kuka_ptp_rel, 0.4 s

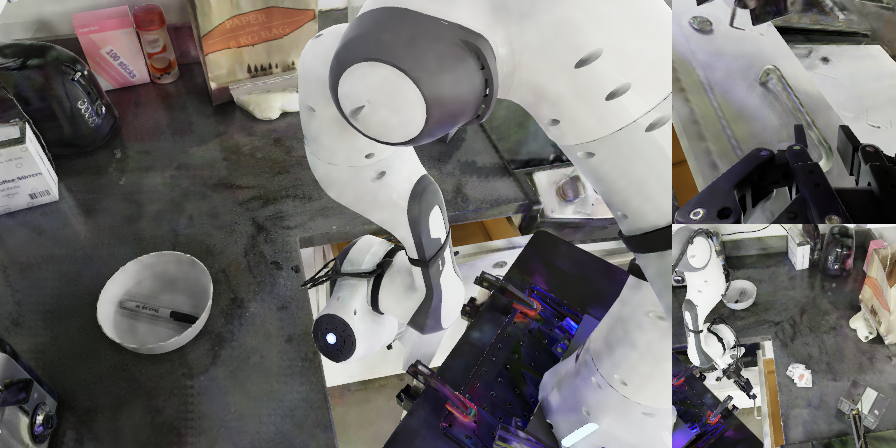R joints 15 50 -6 -137 -84 136 97, 310 -101 -120, -3 -76 -65, 1 65 -76, 30. Camera 115 420 715, 40 -52 -75, -80 -61 0

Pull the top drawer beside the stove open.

PTP_REL {A1 -3.62, A2 -12.97, A3 3.10, A4 -6.51, A5 4.82, A6 2.25, A7 -20.29}
GRIP(42.2)
